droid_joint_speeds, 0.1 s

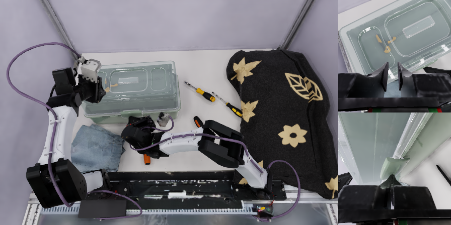R joints 72 127 83 10 56 103, 281 202 119, 92 21 -32, -24 -32 -92, 0. L joints 12 70 60 -30 26 23, 346 315 228, 77 -29 -57, -37 -93 -3, 21. Camera -175 10 948, 50 4 -86, 1 -100 -4

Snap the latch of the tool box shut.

[0.01, 0.00, -0.01, 0.00, 0.00, 0.00, 1.00, 0.00, 0.00, 0.00, 0.00, 0.00, 0.00, 0.76]
